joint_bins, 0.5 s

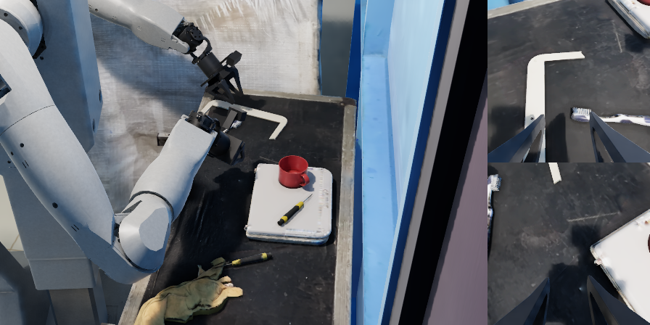R joints -38 -32 79 109 -67 -40 -34, 453 105 69, 44 48 -76, 74 -67 0, 39. L joints -27 64 -2 -110 46 23 14, 469 368 82, 61 -41 -68, -57 -82 0, 48. Camera 384 -1293 1139, 5 79 -62, 100 -7 0

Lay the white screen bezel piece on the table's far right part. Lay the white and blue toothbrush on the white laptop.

128 148 141 123 127 138 112 112 89 130 162 136 133 112 133 140
